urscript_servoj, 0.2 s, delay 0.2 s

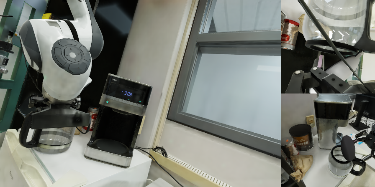R joints 27 35 -22 -120 108 121 -156, 614 211 173, 36 78 -51, -93 32 -17, 87. Camera 361 -323 304, 82 58 2, 55 -79 28
servoj([0.4628, 0.6077, -0.3765, -2.0903, 1.8845, 2.1179, -2.7222])
rq_move(1)

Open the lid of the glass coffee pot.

servoj([0.4694, 0.4646, -0.4085, -2.2269, 1.7830, 2.0808, -2.7074])
